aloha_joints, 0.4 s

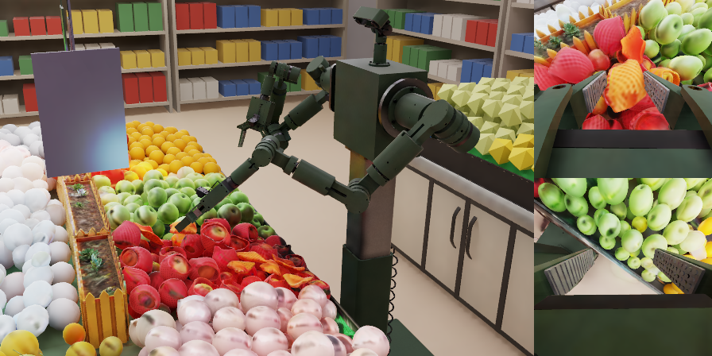R joints 136 -70 69 136 56 -145 -157, 317 -429 266, 30 3 -95, 59 -79 16, 85. L joints -127 -106 117 -76 -7 70 8, 702 107 235, 58 -43 -69, -63 -78 -5, 55. Camera 1026 1742 984, -32 -88 -34, -94 34 0
[-2.217, -1.854, 2.036, -1.333, -0.131, 1.222, 0.134, 0.65, 2.378, -1.225, 1.209, 2.381, 0.971, -2.531, -2.747, 1.00]

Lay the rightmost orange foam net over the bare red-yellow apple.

[-2.344, -1.922, 2.020, -0.881, -0.063, 0.894, 0.062, 0.57, 2.378, -1.225, 1.209, 2.381, 0.971, -2.531, -2.747, 1.00]
